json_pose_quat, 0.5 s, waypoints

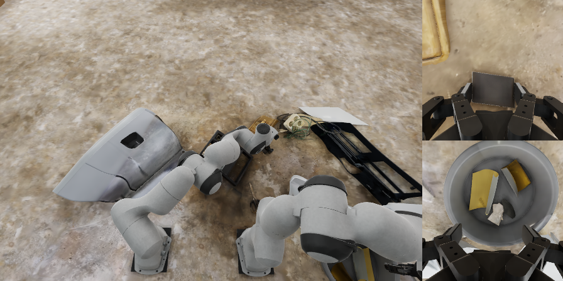R -114 -758 287, 19 1 -98, -1 100 1, 85. L 566 -379 18, 21 -26 -94, -77 -63 0, 58. Camera -167 -16 1246, 54 -1 -84, 2 -100 2
{"right": {"position": [-0.114, -0.758, 0.287], "rotation": [0.094, -0.005, 0.996, 0.004], "gripper": 0.085}, "left": {"position": [0.566, -0.379, 0.018], "rotation": [0.072, 0.891, -0.421, 0.151], "gripper": 0.058}}

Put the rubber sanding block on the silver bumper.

{"right": {"rotation": [0.097, -0.004, 0.995, 0.001]}, "left": {"position": [0.564, -0.377, 0.086], "rotation": [0.069, 0.891, -0.425, 0.147], "gripper": 0.018}}
